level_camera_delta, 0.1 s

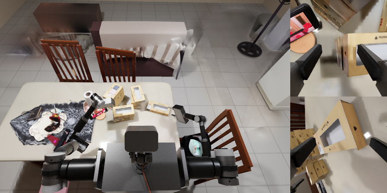R 262 1208 683, -52 64 57, 43 77 -47, 80. L -278 1125 668, 13 95 29, 97 -18 15, 49. Camera 1282, 2 82 57, 100 -2 0

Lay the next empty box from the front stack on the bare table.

R500500500500500500501 L500500500500500500498
